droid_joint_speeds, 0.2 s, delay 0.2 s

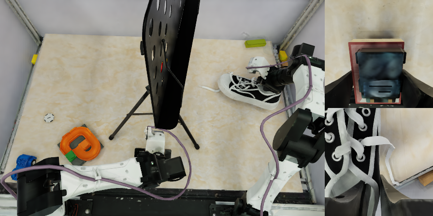R joints -19 124 112 -63 -23 -86, 470 -434 100, 36 30 -89, 89 -38 23, 12. L joints -73 102 69 -51 -29 -71, 147 3 51, 48 4 -87, 1 -100 -5, 66. Camera -7 -29 884, 42 0 -91, 3 -100 1

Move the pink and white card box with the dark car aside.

[0.02, -0.55, -0.61, 0.06, -0.14, -0.25, 1.00, 0.00, 0.06, -0.11, 0.17, 0.00, 0.02, 0.70]
